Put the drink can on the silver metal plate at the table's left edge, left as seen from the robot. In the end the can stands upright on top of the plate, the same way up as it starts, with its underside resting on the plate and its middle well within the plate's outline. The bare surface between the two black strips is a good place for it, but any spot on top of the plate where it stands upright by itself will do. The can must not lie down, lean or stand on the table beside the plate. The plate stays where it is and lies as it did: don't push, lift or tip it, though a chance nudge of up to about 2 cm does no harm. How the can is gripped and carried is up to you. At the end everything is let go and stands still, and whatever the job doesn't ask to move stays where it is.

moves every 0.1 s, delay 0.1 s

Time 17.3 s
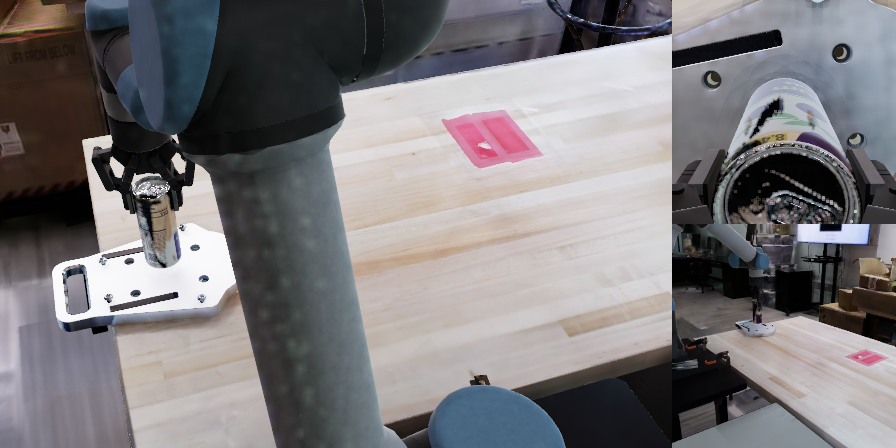C543 R436693467500600501599500510050

R501507499
R501507500
R501507500
R501507500
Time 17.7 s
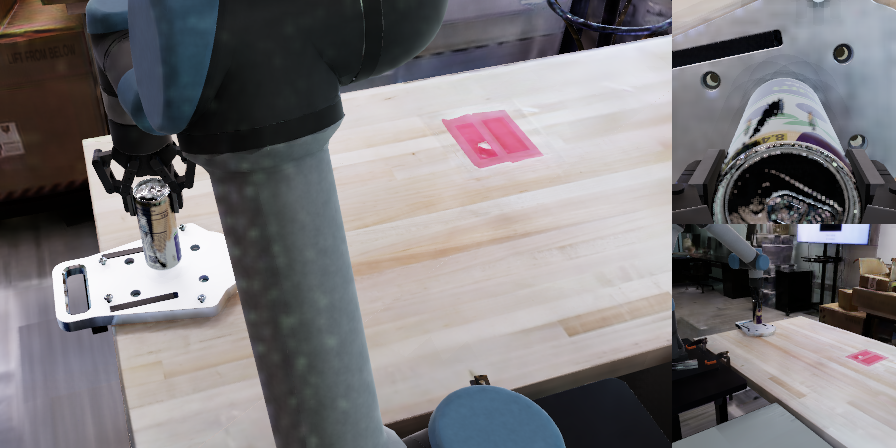C543 R436694466500600501599500510050

R501507499
R501507499
R501507500
R501507500
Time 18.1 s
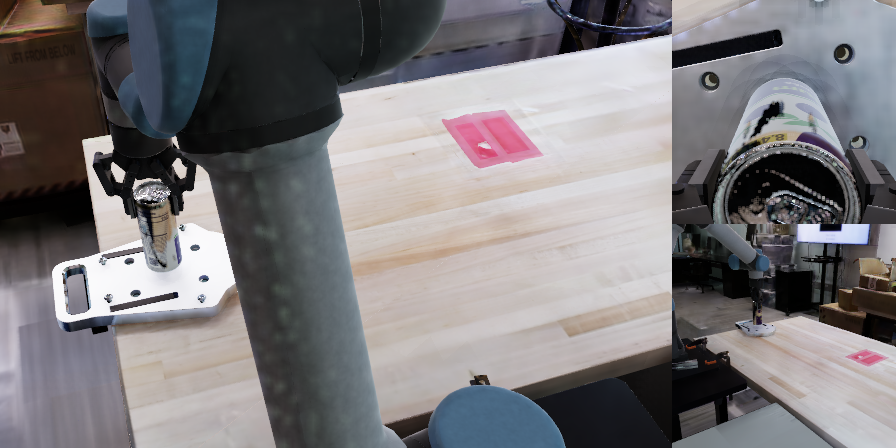C543 R436695466500600501599500510050

R501506500
R501506499
R501506500
R501507500
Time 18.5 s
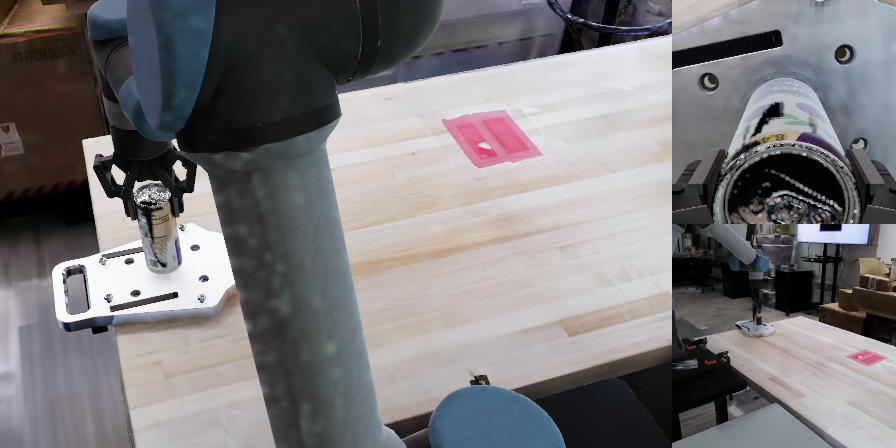C543 R436696466500600501599500510050

R500507500
R500505500499500500535
R501503500499500500535
R501502500499500500535
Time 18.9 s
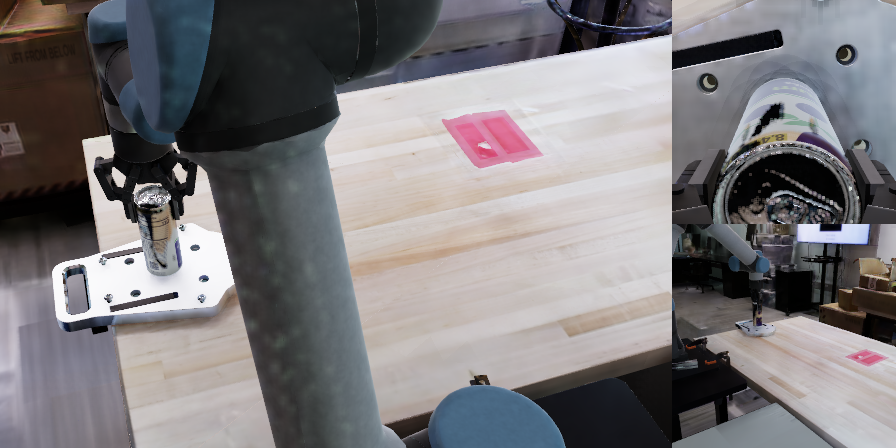C543 R436697466500600501599500510053

R501502500500501500528
R501502500500501500515
R501502500
hold
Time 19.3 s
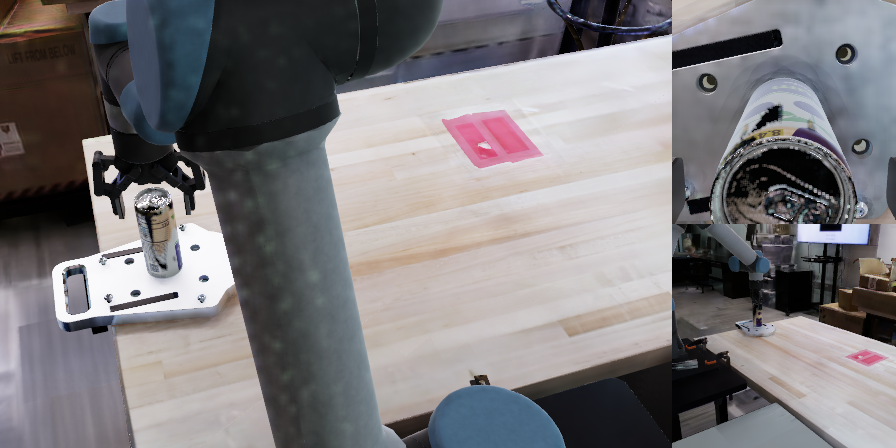C543 R436697466500600501600500510084

hold
R500488501
R499459502
R499432501
R500433500
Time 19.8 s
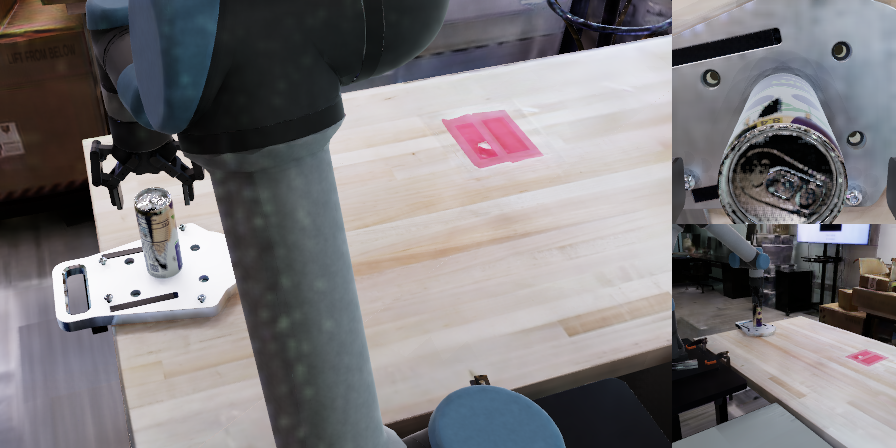C543 R436689467500600500600500510084

R501462499
R500488500
hold
hold
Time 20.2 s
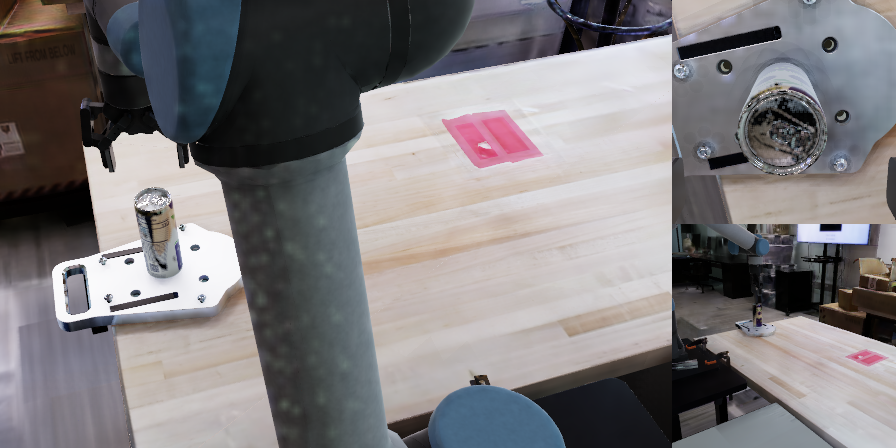C543 R436677466500600500600500510084

hold
hold
hold
hold
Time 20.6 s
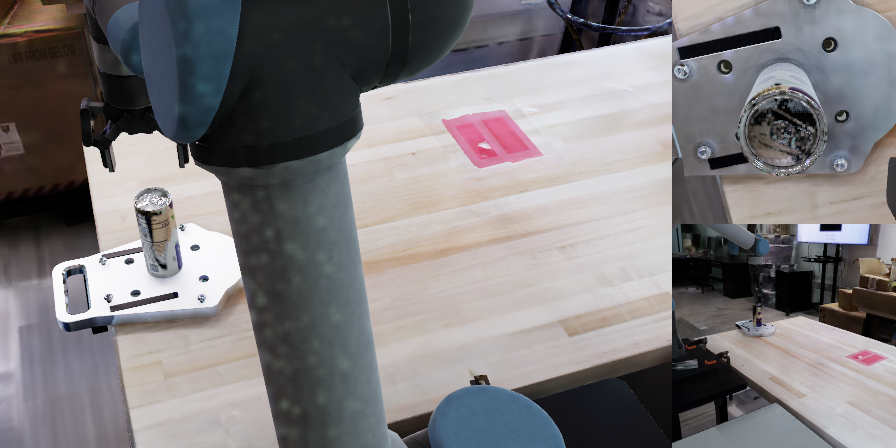C543 R436677466500600500600500510084

hold
hold
hold
hold
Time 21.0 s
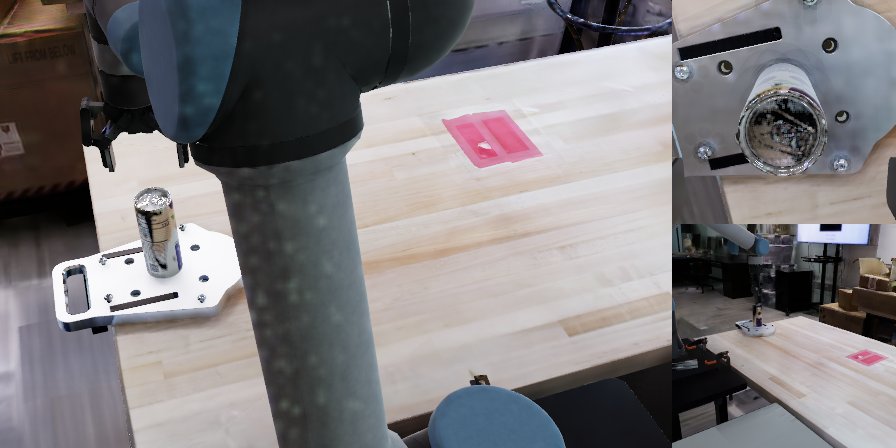C543 R436677466500600500600500510084

hold
hold
hold
hold
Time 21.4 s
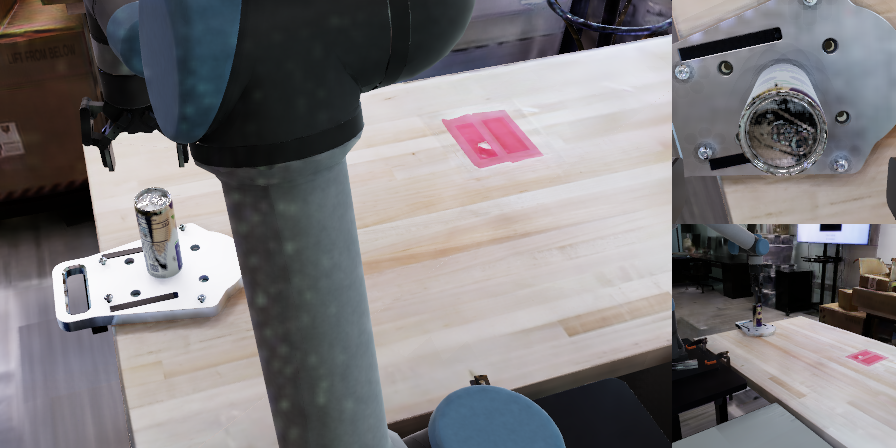C543 R436676466500600500600500510084

done
